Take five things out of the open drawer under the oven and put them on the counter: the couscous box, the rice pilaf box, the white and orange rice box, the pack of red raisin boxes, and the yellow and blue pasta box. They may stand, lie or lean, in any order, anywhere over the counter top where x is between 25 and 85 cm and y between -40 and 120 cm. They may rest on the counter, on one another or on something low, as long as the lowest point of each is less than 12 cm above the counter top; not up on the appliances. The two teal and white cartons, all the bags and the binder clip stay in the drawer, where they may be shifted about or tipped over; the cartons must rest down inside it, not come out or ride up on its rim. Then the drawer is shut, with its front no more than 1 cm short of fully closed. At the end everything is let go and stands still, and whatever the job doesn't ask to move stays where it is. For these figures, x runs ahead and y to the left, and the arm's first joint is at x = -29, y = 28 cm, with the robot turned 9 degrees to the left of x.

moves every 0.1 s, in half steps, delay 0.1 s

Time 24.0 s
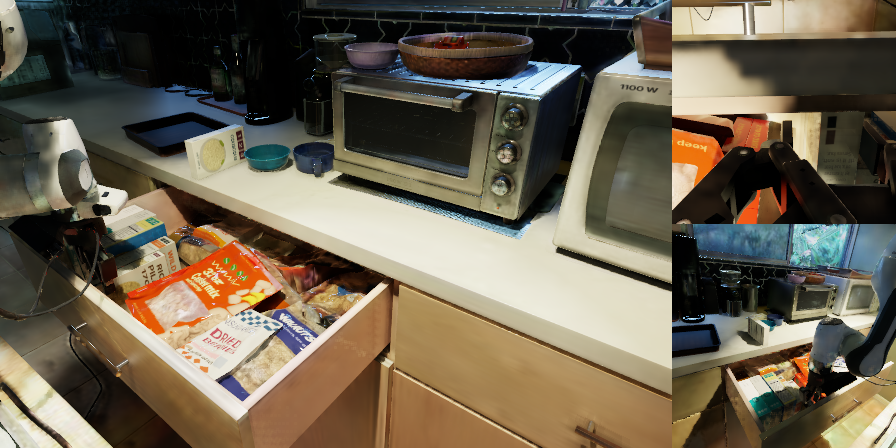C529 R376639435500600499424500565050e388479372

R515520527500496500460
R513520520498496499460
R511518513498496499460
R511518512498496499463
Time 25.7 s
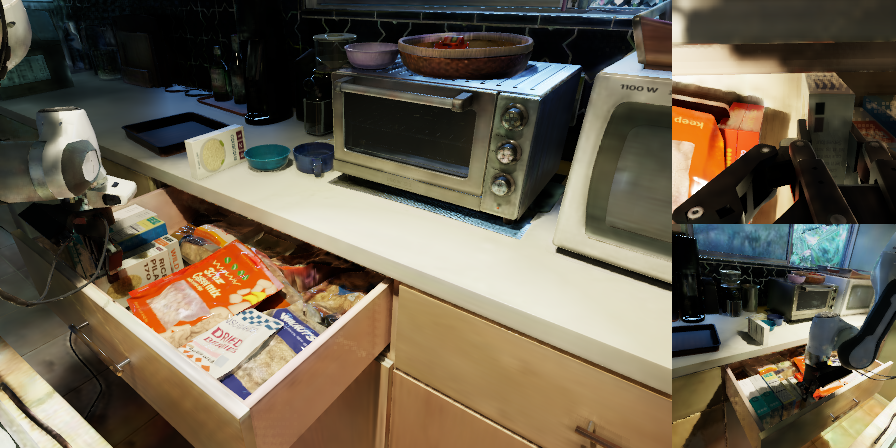C529 R378634439497600499424499565028e389478368

R510342486500496494490
R507348481502496494490
R506390481
R504432480
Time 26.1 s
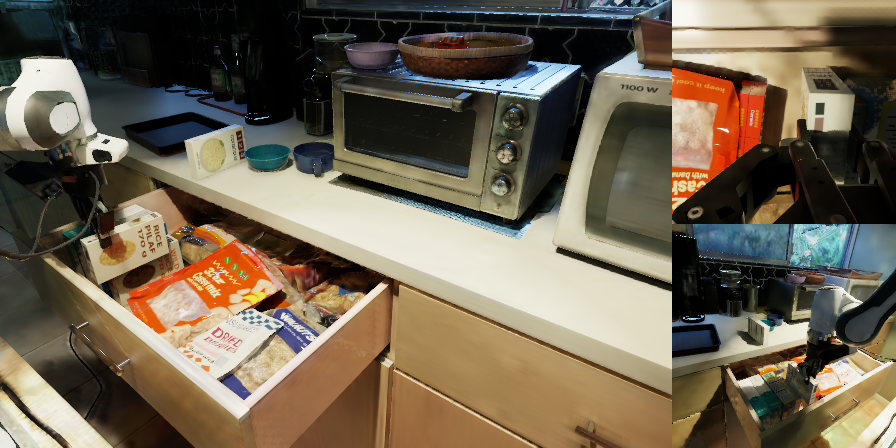C529 R379613441498600499423500564028e379471353

R499468481
R497488480
R494494484
R496492486
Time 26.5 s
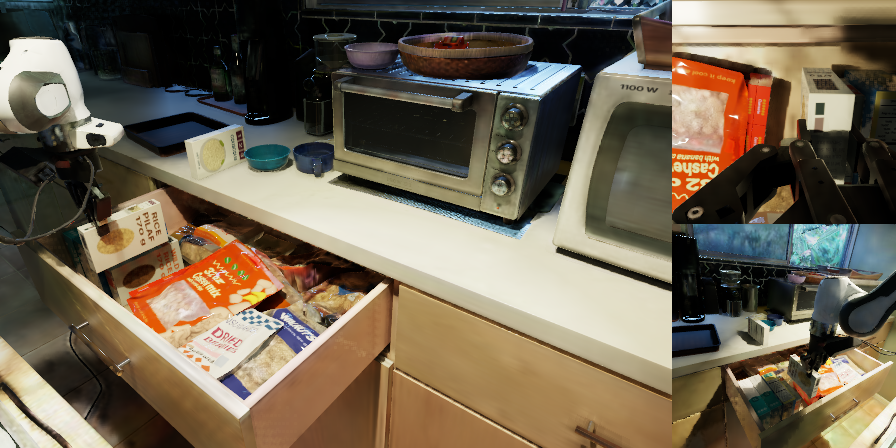C529 R380608440500600499423500564028e375469346

R496490491
R498488493
R499490496
R501494498
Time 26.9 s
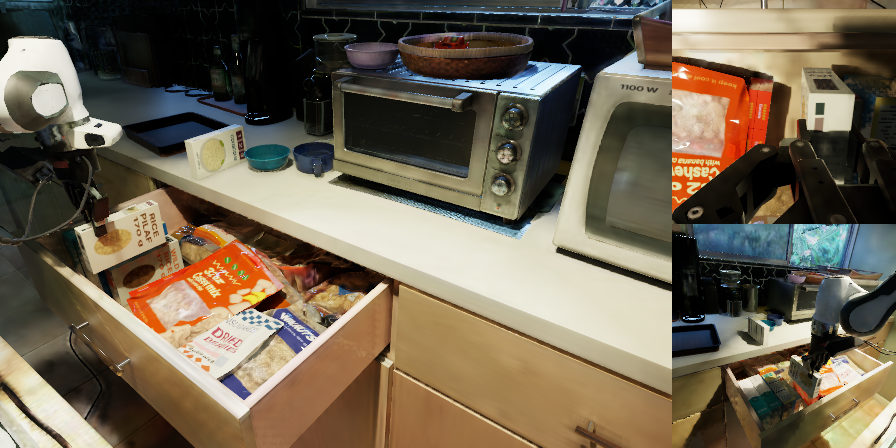C529 R380608438499600499423500564028e375469345

hold
hold
hold
hold
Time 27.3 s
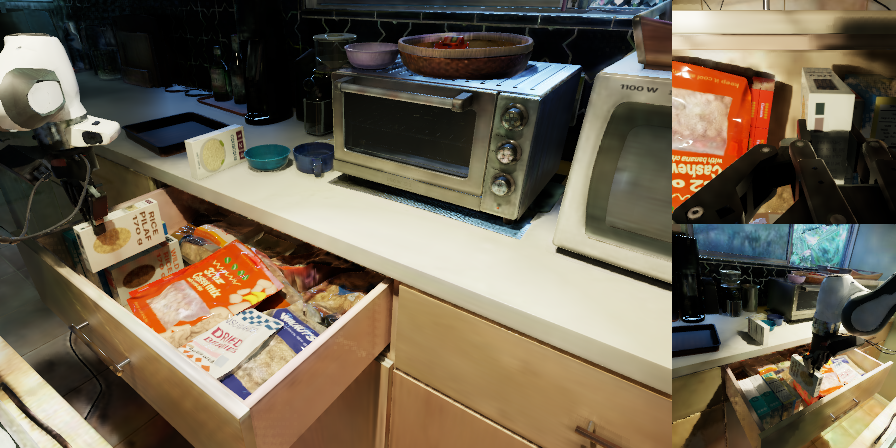C529 R380607438500600499423500564028e374469344

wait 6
R527482501
R554462499
R586440498
R606420499
R613408499
